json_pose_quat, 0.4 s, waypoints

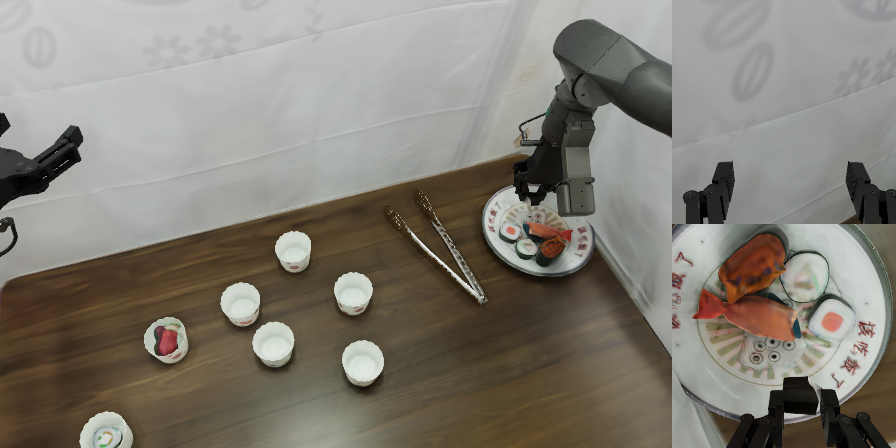R 513 -425 87, 0 1 -100, 32 95 1, 24. L 574 212 416, 82 -56 -14, -56 -83 0, 72. Camera 123 74 801, 52 -20 -83, -36 -93 0
{"right": {"position": [0.513, -0.425, 0.087], "rotation": [0.002, -0.164, -0.986, -0.003], "gripper": 0.024}, "left": {"position": [0.574, 0.212, 0.416], "rotation": [0.194, 0.722, -0.221, 0.627], "gripper": 0.072}}

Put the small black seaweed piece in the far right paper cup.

{"right": {"position": [0.547, -0.274, 0.098], "rotation": [-0.011, -0.264, -0.964, -0.037], "gripper": 0.009}, "left": {"position": [0.574, 0.211, 0.416]}}
